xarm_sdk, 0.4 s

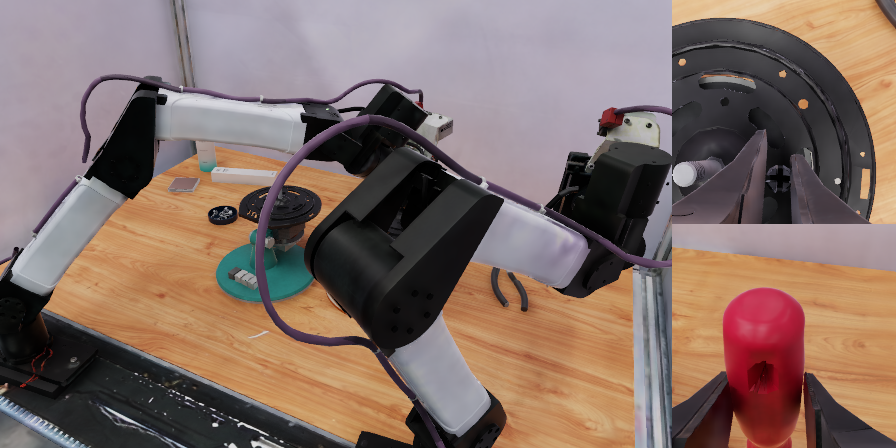R 331 -421 251, 100 8 -2, 8 -100 -3, 28. L 374 -196 167, 73 -41 -55, -50 -87 -1, 10. Camera -369 -308 585, 81 28 -52, 33 -94 1
right.set_servo_cartesian([331.4, -421.4, 251.1, -119.5, -88.0, -55.8])
right.set_gripper_position(273)
left.set_servo_cartesian([374.1, -195.6, 166.8, -178.9, -56.6, -31.0])
left.set_gripper_position(97)

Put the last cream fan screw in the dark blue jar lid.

right.set_servo_cartesian([331.4, -421.4, 251.1, -119.5, -88.0, -55.7])
right.set_gripper_position(0)
left.set_servo_cartesian([379.4, -200.6, 182.7, -181.5, -59.9, -28.6])
left.set_gripper_position(44)
